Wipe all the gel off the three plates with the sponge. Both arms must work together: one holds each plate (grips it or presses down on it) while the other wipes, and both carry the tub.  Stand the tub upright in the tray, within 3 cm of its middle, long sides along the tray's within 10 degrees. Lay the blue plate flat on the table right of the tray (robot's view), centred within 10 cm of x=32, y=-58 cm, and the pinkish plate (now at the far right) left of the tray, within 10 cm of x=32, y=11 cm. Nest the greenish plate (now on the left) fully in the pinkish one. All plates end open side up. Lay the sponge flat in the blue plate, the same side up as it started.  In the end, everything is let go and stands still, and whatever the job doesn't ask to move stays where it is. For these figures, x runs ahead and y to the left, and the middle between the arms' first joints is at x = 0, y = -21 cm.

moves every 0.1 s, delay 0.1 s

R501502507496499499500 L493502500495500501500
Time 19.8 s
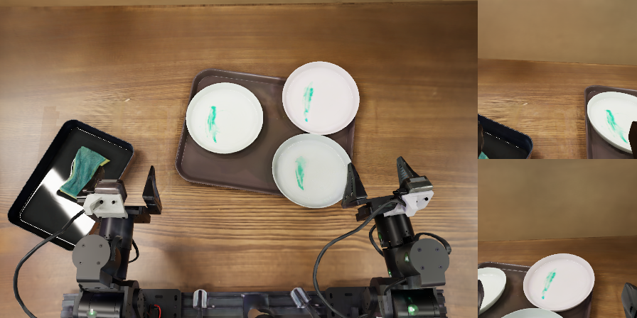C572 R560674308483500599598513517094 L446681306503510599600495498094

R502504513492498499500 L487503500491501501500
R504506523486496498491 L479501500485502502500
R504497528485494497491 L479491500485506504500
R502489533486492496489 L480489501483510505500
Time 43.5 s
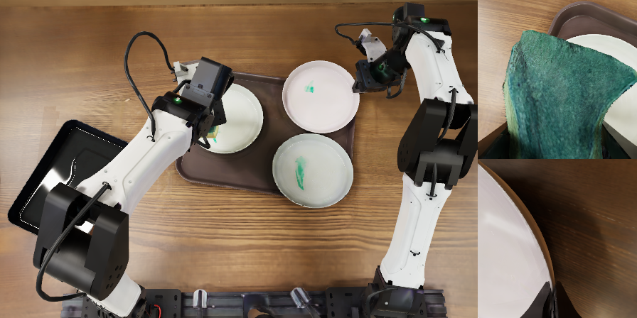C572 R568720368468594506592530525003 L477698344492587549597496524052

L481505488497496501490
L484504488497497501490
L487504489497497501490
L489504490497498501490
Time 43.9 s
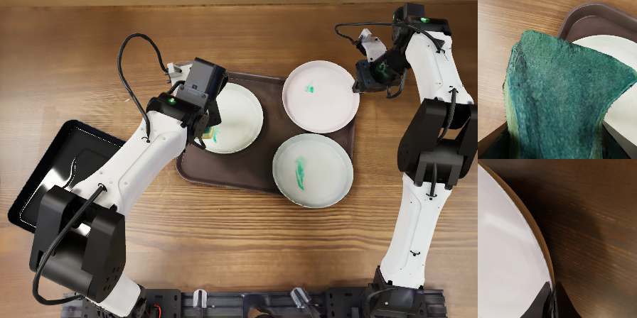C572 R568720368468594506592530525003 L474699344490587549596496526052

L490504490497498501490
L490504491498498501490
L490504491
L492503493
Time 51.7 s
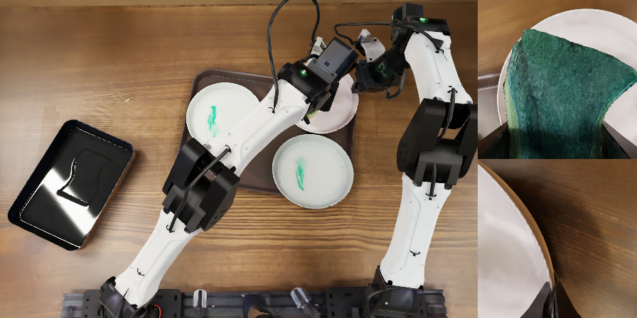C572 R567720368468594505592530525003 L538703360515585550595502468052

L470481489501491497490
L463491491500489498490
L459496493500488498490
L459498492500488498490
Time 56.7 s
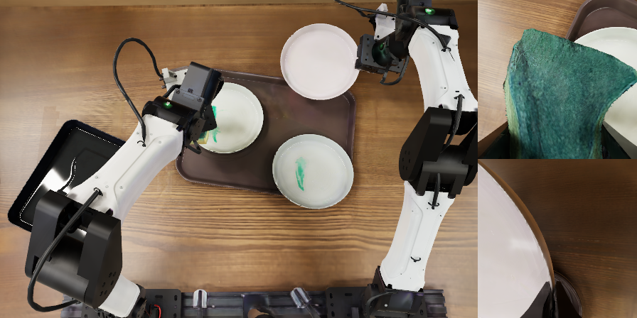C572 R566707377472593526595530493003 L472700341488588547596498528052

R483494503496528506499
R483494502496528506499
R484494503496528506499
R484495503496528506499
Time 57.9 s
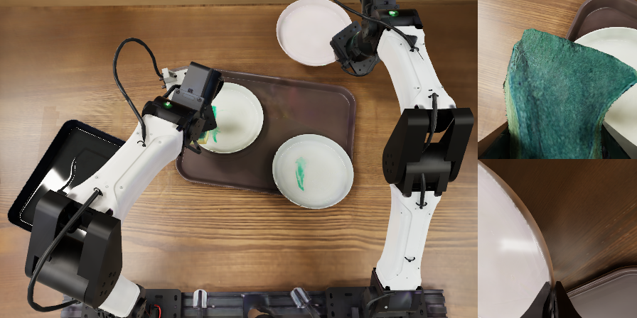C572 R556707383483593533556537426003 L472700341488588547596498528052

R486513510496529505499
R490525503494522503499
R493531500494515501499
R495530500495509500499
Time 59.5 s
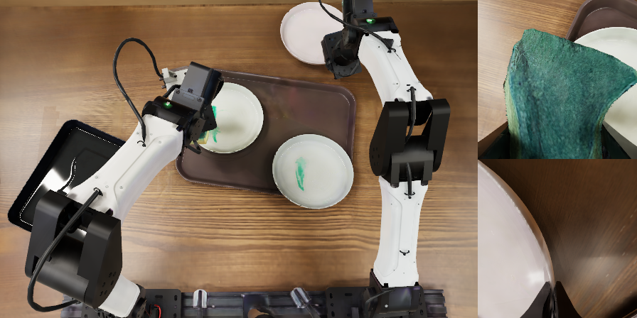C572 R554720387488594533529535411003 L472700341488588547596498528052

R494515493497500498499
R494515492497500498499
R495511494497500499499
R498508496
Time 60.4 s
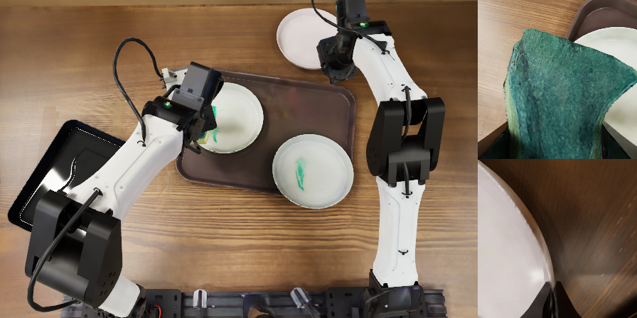C572 R552723385489595531530533410003 L472700341488588547596498528052

R501503498
R501503498
R501503498
R501503498
R501502498
R501502498
R501502498
R501502499
R501502499
R501502499
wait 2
R500502499500501500523
R500501500500501500523
R500499501500500500514
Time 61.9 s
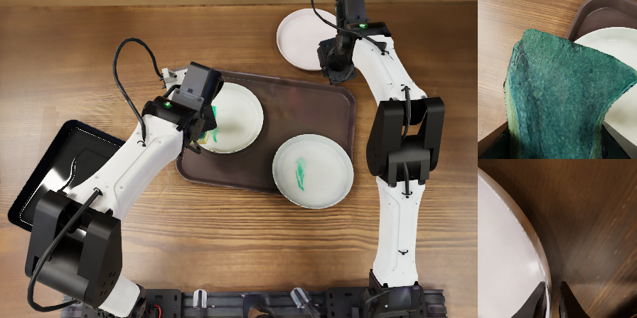C572 R552725385489595529529531410017 L472700341488588547596498528052

R499495503
R499494504
R499494504
R499483505504499500500
R499471506507499500500
R500456508510499501500
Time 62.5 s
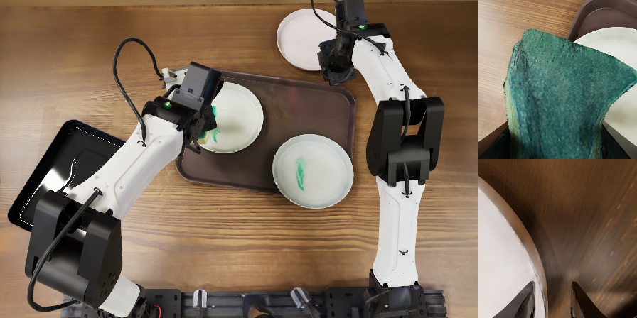C572 R552725384490595529528531409024 L472699341488588547596498528052

R499442508512498501500
R496426509516495501500
R495430510515495501500
R494425507516493501500
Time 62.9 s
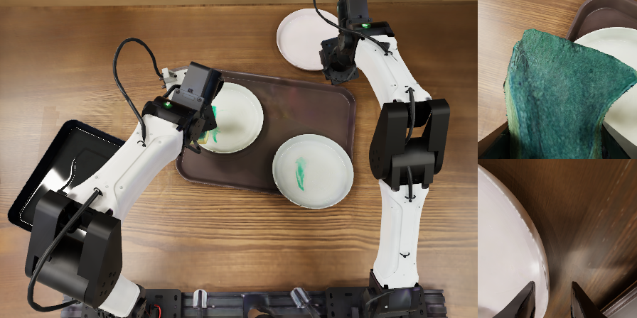C572 R552719383490594532528533410024 L472699341488588547596498528052

R487441501513485500500
R480452495511478500500
R473459492509473500500
R468463490509470500500
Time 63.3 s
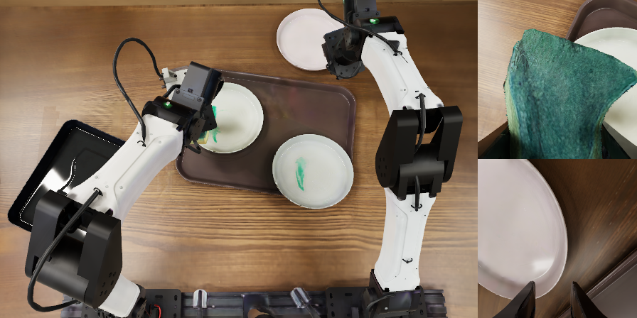C572 R552711382488593535537537415024 L472699341488588547596498528052

R466463490509468500500
R466460490510468501500
R467459491511468501500
R467459491511468501500
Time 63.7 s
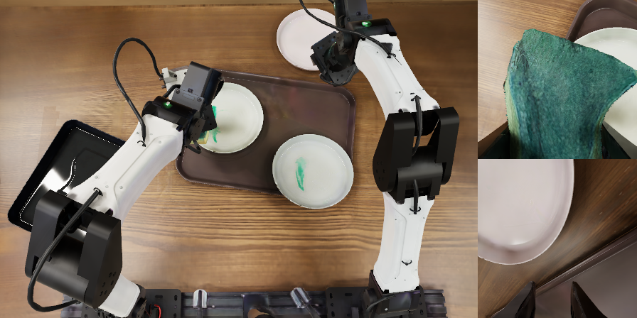C572 R544711377481594530558535426024 L472699341488588547596498528052

R467460490510467502505
R467461490510467502505
R467459492512467503500
R466457495513468503500
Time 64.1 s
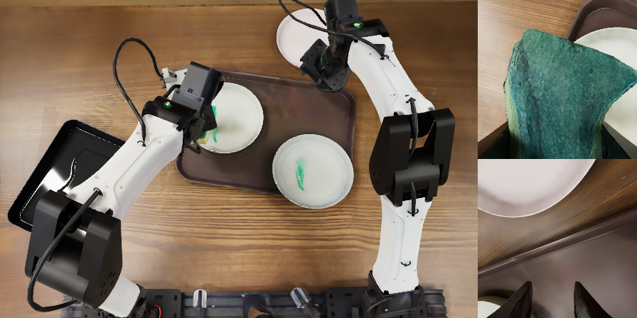C572 R538710370475595521576533444028 L472699341488588547596498528052

R466456495513468503500
R465454496513468504500
R465453499514468504500
R465456499514468505500
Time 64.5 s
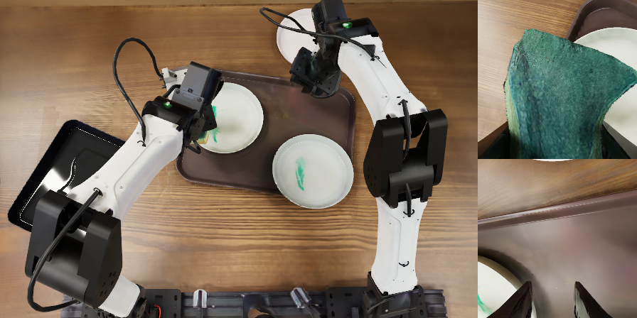C572 R531709364472595513589531466028 L472699341488588547596498528052

R466461498513468505500
R466465497512468505500
R466469497511468505505
R465474496510468504505
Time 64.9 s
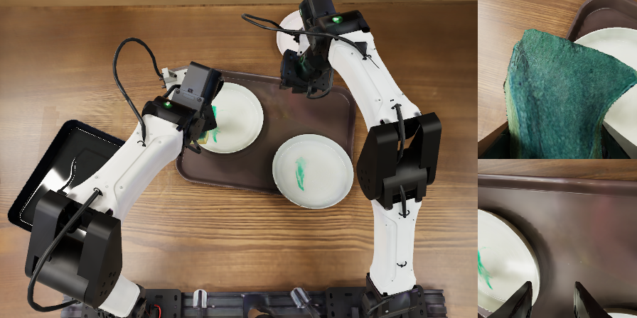C572 R524704360469595507595531492029 L472699341488588547596498528052

R469487497508473504500
R474495501507479505500
R479499502505484505500
R482496504505487506500
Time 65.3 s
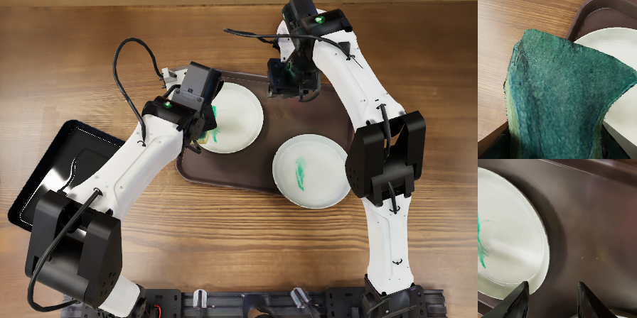C572 R518706356470595499595530512033 L472699341488588547596498528052

R483493505505490506500
R484490507505492506500
R485489507505494507500
R485489508505495507500
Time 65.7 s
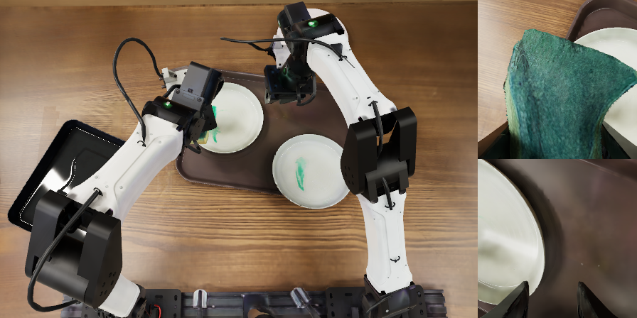C572 R518711355471596495594529517033 L472699341488588547596498528052

R485488507505495507500
R485490507505495507500
R485492508505496506500
R486490507505496506500
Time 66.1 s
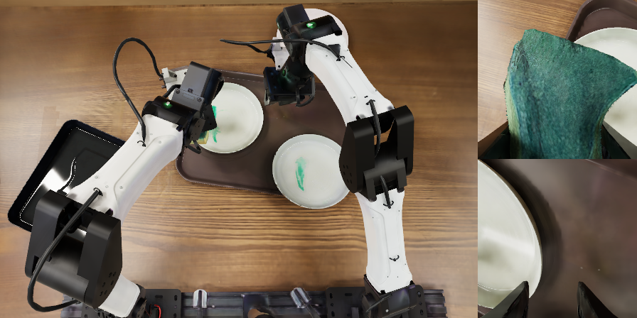C572 R517713355471596494594529517033 L472699341488588547596498528052

R486488506505496506500
R487486506505496507500
R487486506505496507500
R487486506505496506500
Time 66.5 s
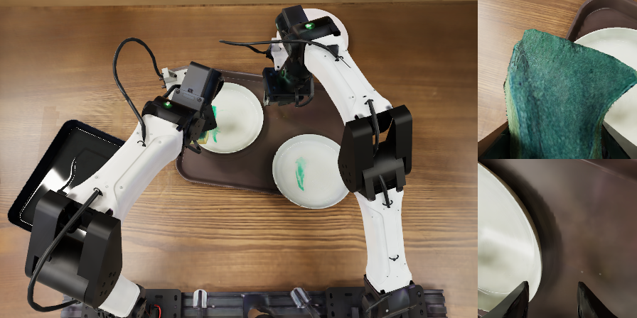C572 R517714356471596495594530517033 L472699341488588547596498528052

R487486506505496506500
R489486505505496505500
R491487505504497505500
R495488504504498503500
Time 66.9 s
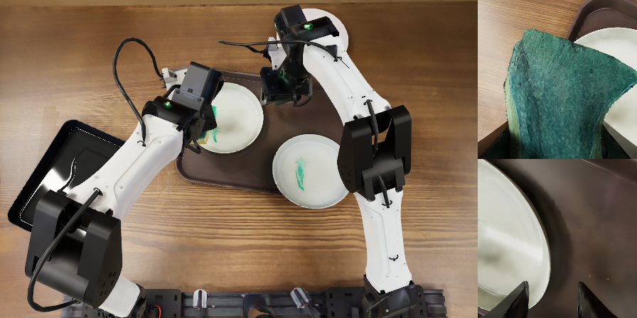C572 R515713356468595495593532520033 L472699341488588547596498528052

R497489505503499502500
R499490504503500501500
R500491503
R501495500
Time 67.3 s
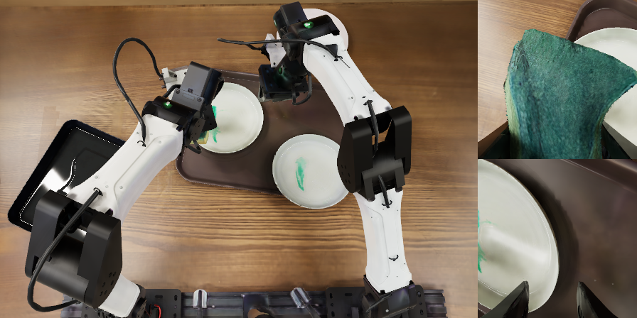C572 R514712357466594497591534522033 L472699341488588547596498528052

R501495500
R501495500
R501495500
R501497500
hold
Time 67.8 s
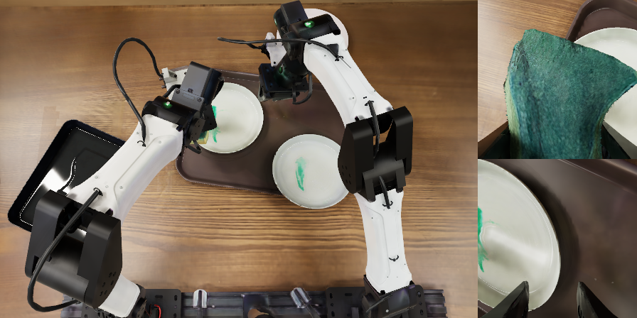C572 R513710357465594498591534522033 L472699341488588547596498528052

R501502499
R501502499
R501502499
R501502499
R501502499
R501502499
R501502499
R501502499
R498510497498500499500 L509503508
R495518496497500499500 L519505516
R494524495496500499500 L525512519
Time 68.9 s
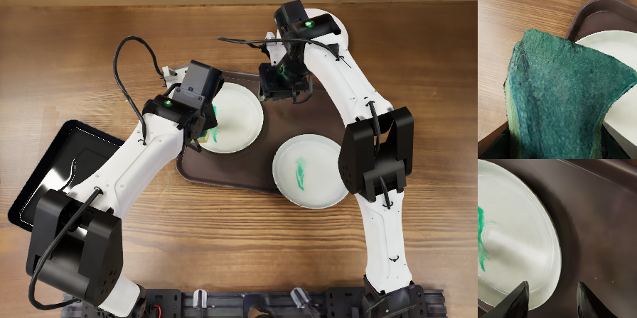C572 R513710357465594498591534522033 L472699343489587547596497529052

R495526495495500498500 L525518515
R497528494494501498500 L524518511
R497530495494501498500 L521514510
R498530495494501498500 L515509507
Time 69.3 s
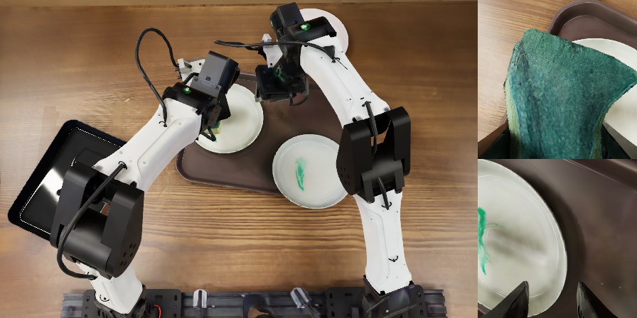C572 R512712357465594498591534523033 L479704349489588546596497529052

R499532494493500498500 L511510503
R499531494493500498500 L509511501
R499531494493500498500 L508513499
R499529495494500498500 L508514498
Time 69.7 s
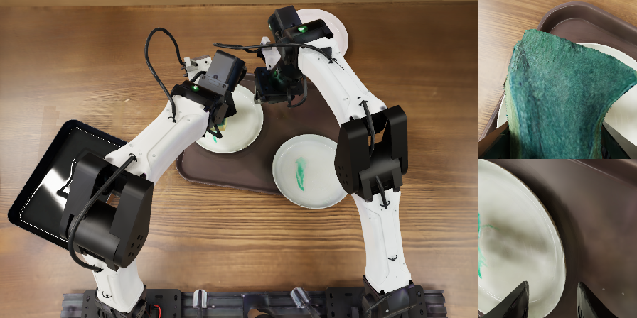C572 R511714357466594497591534522033 L481706351489588547596496529052

R498528495494500498500 L507514497
R498528495494500498500 L507516496
R498528495494500498500 L506516495
R499525496495501498500 L505514494
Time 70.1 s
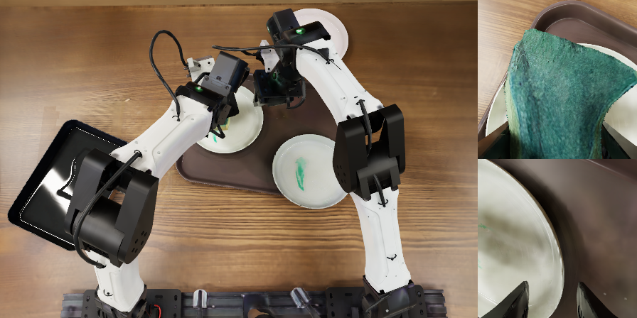C572 R511717356466594495591534522033 L483708352490587548595495529052

R499522497496501499500 L503513492497501502490
R500521497496500499500 L503511492498501502490
R501521495495500498500 L503511492498501502490
R500521495495500498500 L503511492497501502490
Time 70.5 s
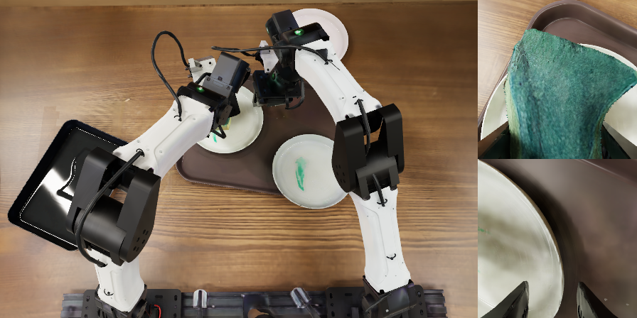C572 R511718357466594495592534521033 L483708353490587548595495529052

R500518495496500498500 L502511491497501502490
R500511497 L501511492497501502490
R500503499 L500509493498500502490
L499506496
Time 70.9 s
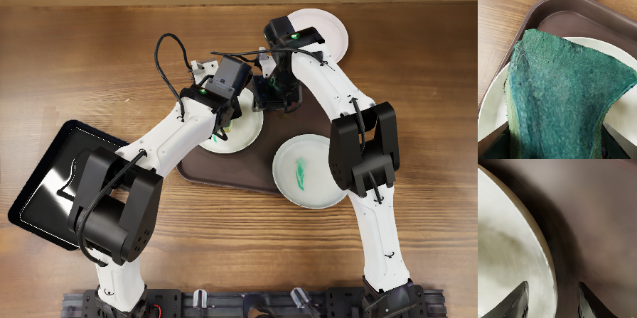C572 R511722355467594492592534520033 L484710351490587547596496529052

L499503498
hold
hold
hold
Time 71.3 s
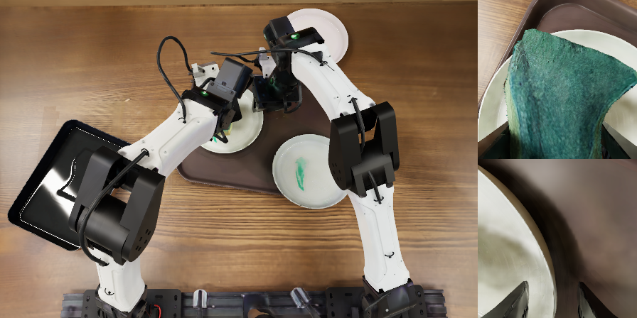C572 R511722355468594492592533520033 L484711350488588547596497529052

hold
R500500500500500500468
R500500500500500500468
R500500500500500501490
hold
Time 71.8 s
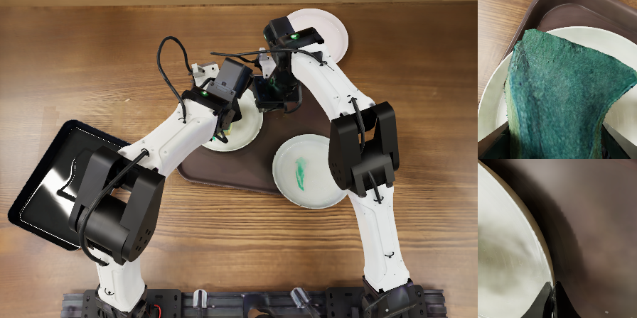C572 R511722355468594492592533520003 L484711351488588547596497529052

hold
hold
L502511500
L504522501
L504530499
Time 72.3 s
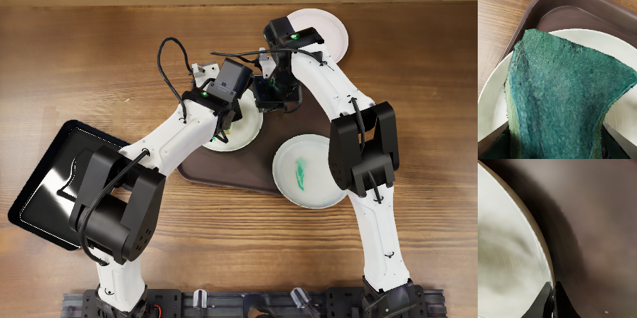C572 R511723355468594492592533520002 L484712351489587548596496529052

L504532497
L503520513
L503508528
L503500528
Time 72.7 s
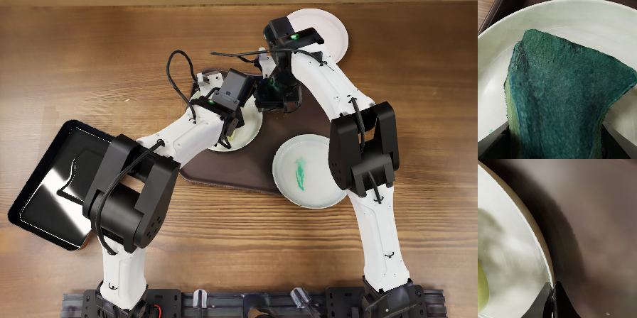C572 R511723355467594492592534520002 L485722352488588546596498529052

L494500512
L481501494
L482501479
L483501465497501501490
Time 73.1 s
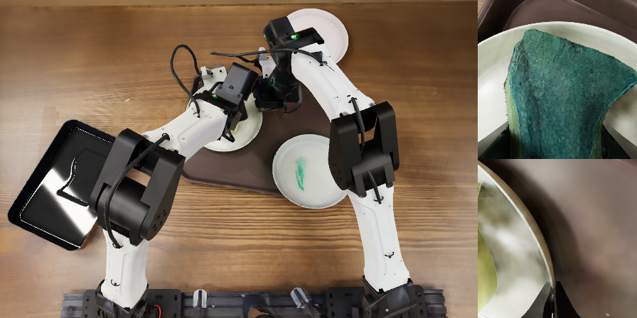C572 R511723355467594492592534520002 L487722355489586549596496528052

L496502464496501501490
L509503469497500501490
L518503486
L524503498497500499490
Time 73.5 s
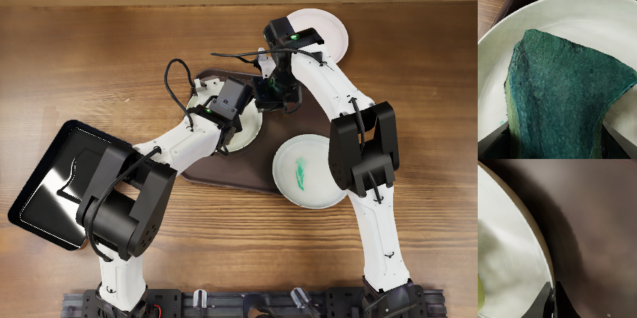C572 R510723355467594492591534522002 L484721348486586549596498529052

L520503516497501497490
L515503531497501496490
L502502533498501496490
L492503529498502496490
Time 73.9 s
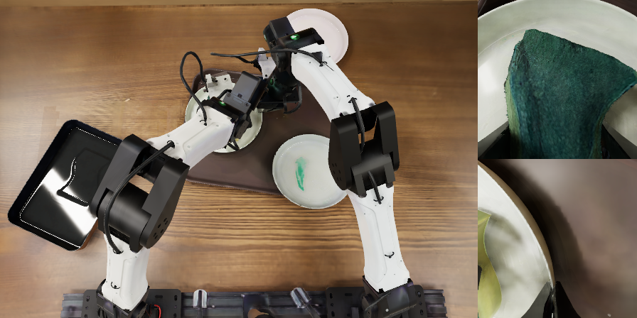C572 R510723355467594491591534521002 L489721352486587548596500529052

L479504511498501497490
L473503498
L477505479
L481504464496501502490
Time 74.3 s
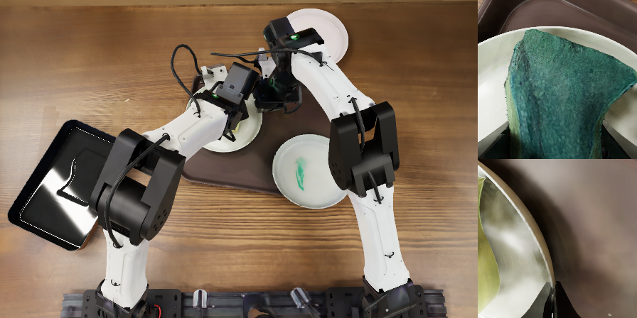C572 R510723355467594491592534520002 L487721356490586550596495529052

L494506462495501502490
L508506467496501502490
L517505485497500501490
L524505498497500499490
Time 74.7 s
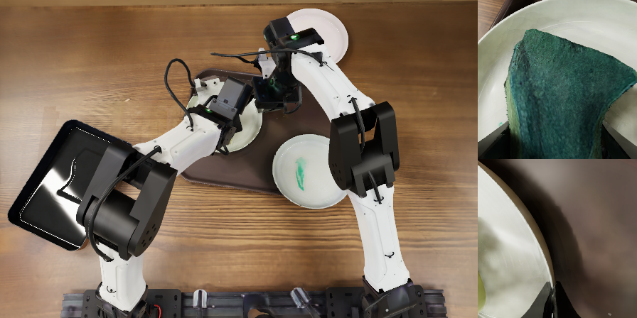C572 R510723355467594491592534521002 L484721348487586550596498529052

L520505515496500498490
L515505530497501497490
L503502517499501496490
L492502497498502496490
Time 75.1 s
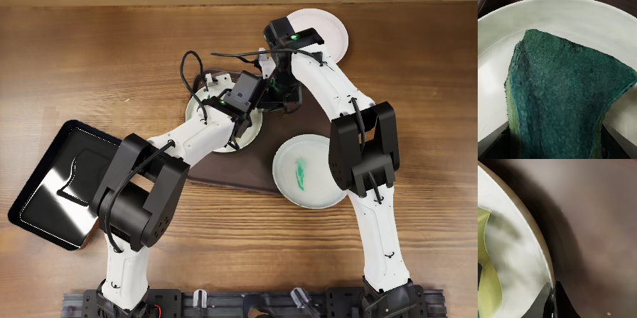C572 R510723355467594492592534520002 L489722352485586548596500529052

L488489491498501497490
L488475491497501498490
L491462495497502499490
L495449502500502497490
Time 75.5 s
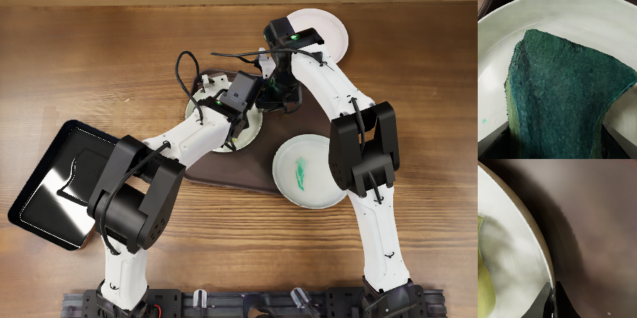C572 R510723355467594492592534520002 L486721349485588544596502529052

L499442510505501495490
L496438510507501494490
L492443504506501495490
L491448502505501495490
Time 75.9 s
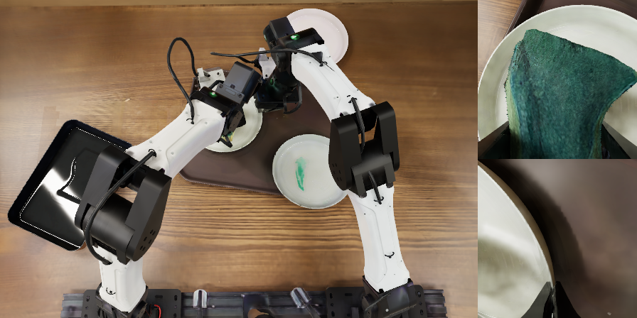C572 R510723355467594492592534520002 L484711347484589542596503529052

L493453503505501495490
L495460505505501495490
L495465504505502496490
L495467503505502496490
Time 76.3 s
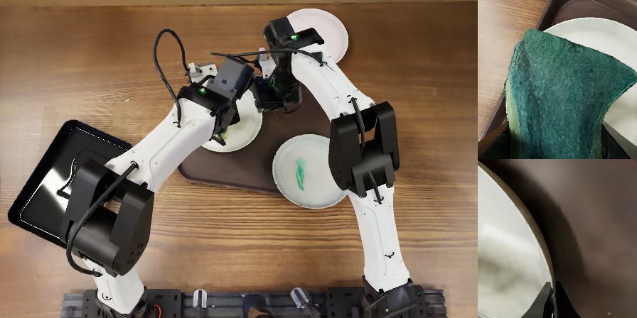C572 R510723355467594492592534520002 L482704345485589543596502530052

L494469501504502496490
L493471500504501496490
L493475499503501496490
L493477497502501497490
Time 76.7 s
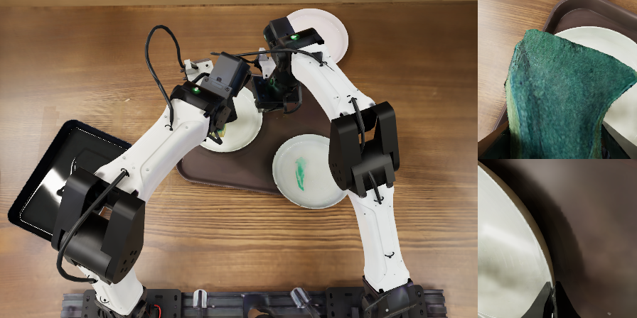C572 R510723355467594492592534520002 L481699345486588545596500529052

L492479496502501497490
L493481497502501497490
L494484498502501497490
L495486498
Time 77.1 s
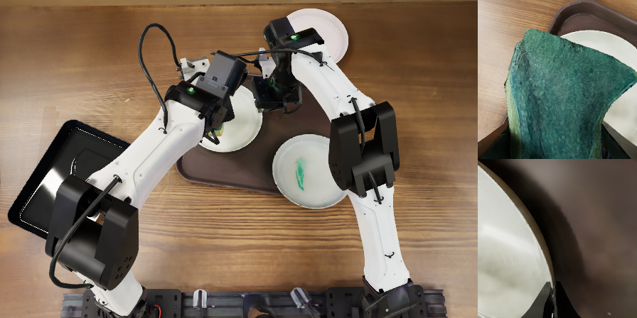C572 R510723355467594492592534520002 L480697344486588546596499529052

L496488498
L496487499
L496487499
L497489500
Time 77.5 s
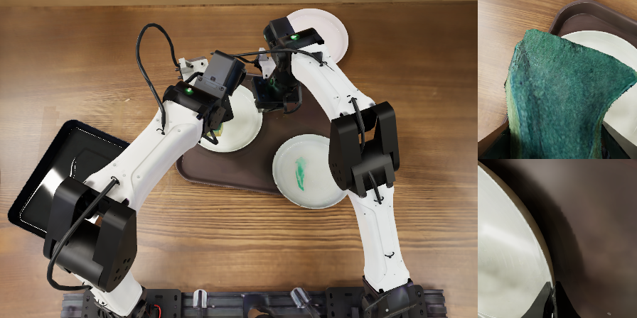C572 R510723355467594492592534520002 L479696344487588546596499529052

L499494500
hold
hold
hold
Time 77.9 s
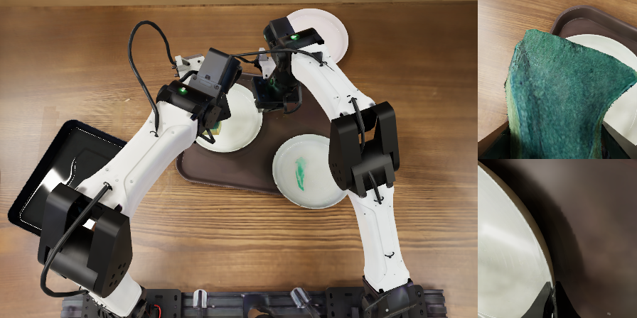C572 R510723355467594492592534520002 L479694344489588547596497528052

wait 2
R499487502503500501499
R499475504505500502499
R498459505509500503499
R497442507512500504499
R503438510512506505499
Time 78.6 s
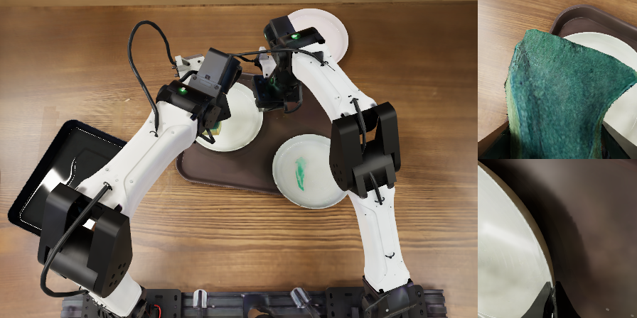C572 R511720356467594494592533521002 L479694344489588547596497528052

R509443512510512505499
R516464513505519504499
R524480516501524503499
R528490517498528503499
